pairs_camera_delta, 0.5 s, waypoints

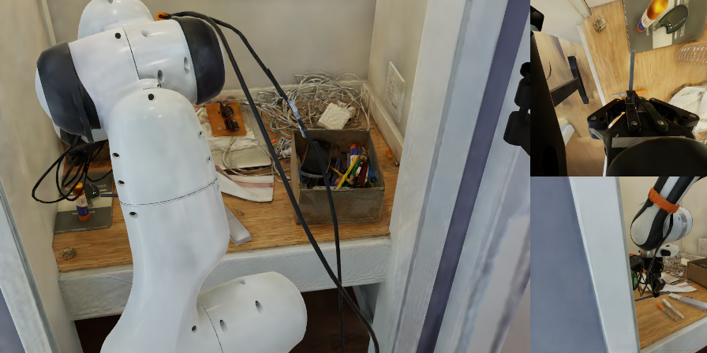R -274 36 1319, 3 78 62, 2 -62 78, 8. Camera 961, 0 -79 -62

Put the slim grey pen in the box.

position x=+201 y=-64 z=-1 rotation rx=+0.4 ry=-23.3 rz=-22.2 grip=-8
